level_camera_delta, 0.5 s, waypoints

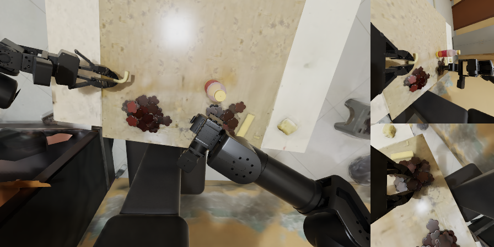R 81 669 -217, 15 98 -16, -84 21 50, 41. L -213 599 -60, 79 53 -29, -35 0 -94, 9. Camera 695, 0 95 -31, 100 0 0

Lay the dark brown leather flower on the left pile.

R497481504500502501495 L500499500500500500494
